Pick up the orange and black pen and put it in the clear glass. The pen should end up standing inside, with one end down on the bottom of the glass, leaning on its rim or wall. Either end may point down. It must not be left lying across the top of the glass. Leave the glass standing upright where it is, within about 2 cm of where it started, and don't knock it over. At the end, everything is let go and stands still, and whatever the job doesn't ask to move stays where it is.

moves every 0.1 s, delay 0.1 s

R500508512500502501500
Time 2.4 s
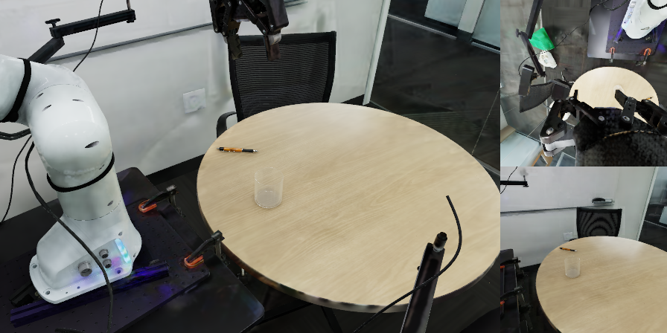C539 R505573401519596479436528572088e384525365

R500516524501504503500
R500524536501506504500
R501528543502508504500
R502529545502509504500
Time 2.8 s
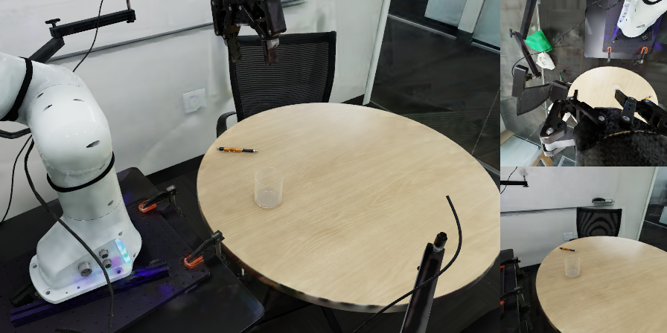C539 R504577407516596479438526574088e386523366

R502522535501507503500
R502522535502507504500
R501522537502507504500
R501524541503508504500
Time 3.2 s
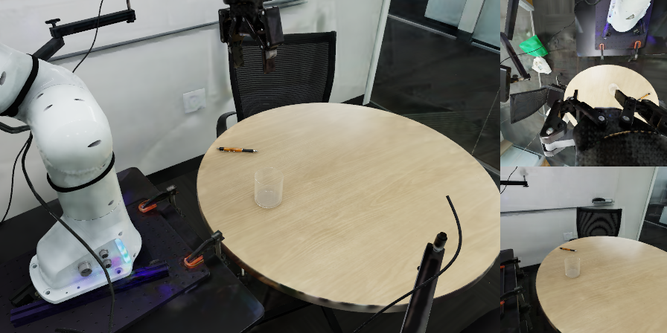C539 R504585417511597478442524578088e393518371

R502518535502507503500
R502519536502507503500
R503520538502508504500
R502522542503508504500
